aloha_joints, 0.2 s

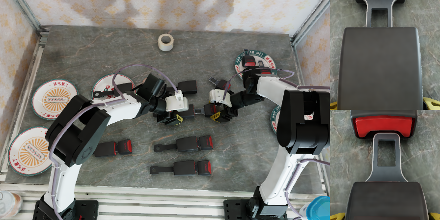R joints -2 121 74 -46 -44 -96, 357 -198 18, -3 70 -71, 100 4 0, 53. L joints -32 127 76 -2 36 40, 350 -68 14, 4 -75 -66, -100 -5 0, 48. Camera 3 8 839, 40 -2 -92, -1 -100 2
[-0.566, 2.217, 1.322, -0.041, 0.627, 0.706, 0.52, -0.034, 2.112, 1.284, -0.810, -0.767, -1.677, 0.56]

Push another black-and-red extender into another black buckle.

[-0.566, 2.217, 1.321, -0.041, 0.628, 0.706, 0.05, -0.003, 2.096, 1.267, -0.780, -0.773, -1.640, 0.13]
